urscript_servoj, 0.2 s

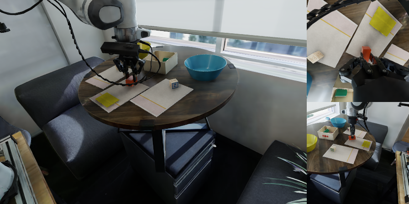R joints -9 17 5 -115 3 129 -38, 581 -30 43, -6 7 -100, -51 86 9, 30. Camera 232 -584 382, 51 62 -60, 71 -69 -11
servoj([-0.1535, 0.2916, 0.0820, -2.0093, 0.0602, 2.2505, -0.6621])
rq_move(169)

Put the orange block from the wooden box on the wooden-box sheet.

servoj([-0.1513, 0.2792, 0.0841, -2.0407, 0.0740, 2.2891, -0.6435])
rq_move(254)
